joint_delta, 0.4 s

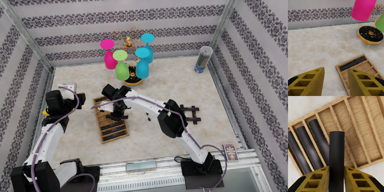R joints 53 134 118 -60 -11 -27, 281 126 75, -1 30 -95, 99 -16 -6, 19. L joints 10 65 38 -2 17 6, 361 305 195, 86 -17 -47, -17 -99 4, 33. Camera -127 -14 933, 53 -2 -85, -5 -100 0

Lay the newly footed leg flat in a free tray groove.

R508585552568446256481 L509502505471497533501
